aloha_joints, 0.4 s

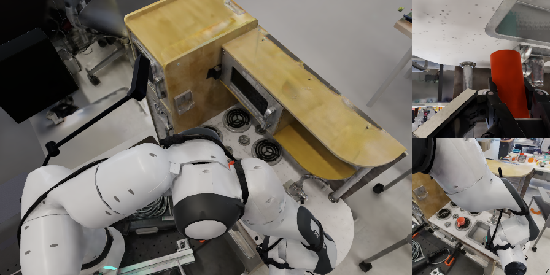R joints -17 58 -18 -103 114 124 -147, 614 -264 96, 74 32 -60, -38 92 2, 32. Camera 181 -303 1152, 27 42 -86, 84 -54 0
[-0.304, 1.006, -0.319, -1.792, 1.997, 2.169, -2.573, 0.37]

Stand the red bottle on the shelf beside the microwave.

[-0.304, 0.991, -0.318, -1.806, 2.002, 2.169, -2.595, 0.00]
